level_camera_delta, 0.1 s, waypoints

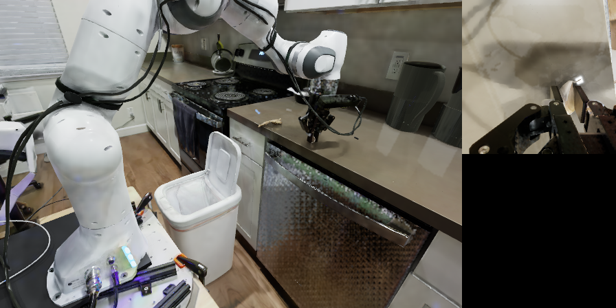R 301 352 763, -1 100 0, -97 -1 -26, 20. Camera 367, 0 48 88, 100 0 0

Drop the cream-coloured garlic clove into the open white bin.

R500450500499500500480
